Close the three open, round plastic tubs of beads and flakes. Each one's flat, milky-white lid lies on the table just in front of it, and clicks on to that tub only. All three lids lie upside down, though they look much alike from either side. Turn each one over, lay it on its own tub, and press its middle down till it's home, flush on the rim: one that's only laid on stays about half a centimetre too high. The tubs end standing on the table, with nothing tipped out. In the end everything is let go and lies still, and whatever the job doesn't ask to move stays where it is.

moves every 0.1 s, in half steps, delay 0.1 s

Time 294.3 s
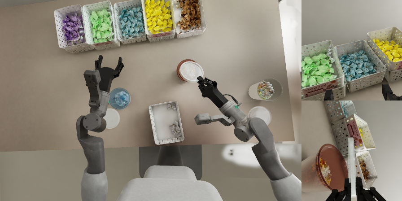C583 R523682275436522574518411543007e600640158 L439667293512527596599498488072e427658150

hold
hold
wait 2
R498502502506498496494
R496506502510496490494
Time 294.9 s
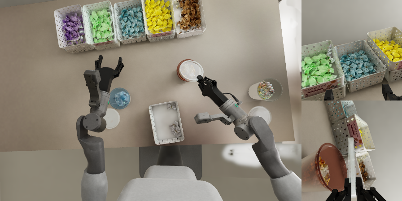C583 R523682276436522573516410541007e600641160 L439667293512527596599498488072e427658150

R496512504517496483494
R494516506523494479494
R494518506523494479494
R494518506523494477494
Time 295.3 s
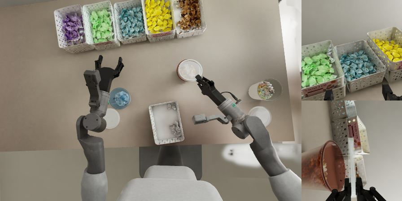C583 R522685277436520574501404528007e600641161 L439667293512527596599498488072e427658150

R494516506521494479494
R494516506519494481494
R498518506511496488494
R498518504
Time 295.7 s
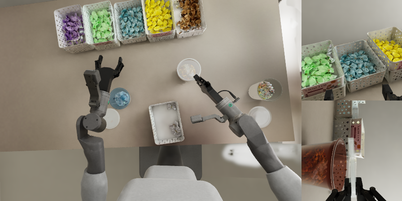C583 R521688278436520574488402515007e599643163 L439667293512527596599498488072e427658150

R498514502
R498510500
R498506500502500500514
R498502500502500500507
